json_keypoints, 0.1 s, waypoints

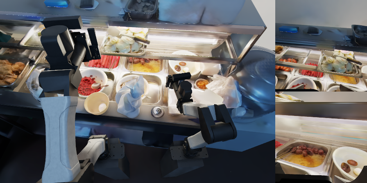R 414 -173 110, 99 12 -3, 12 -99 1, 56. L 286 225 472, 98 0 -21, 0 -100 2, 74. Camera -164 47 842, 55 -1 -83, -4 -100 -2
{"right": {"points": [295.1, -187.6, 114.1, 409.7, -135.5, 109.7, 418.7, -211.4, 110.2]}, "left": {"points": [168.1, 225.1, 496.8, 285.6, 177.6, 473.0, 285.5, 271.6, 470.8]}}

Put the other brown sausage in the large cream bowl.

{"done": true}
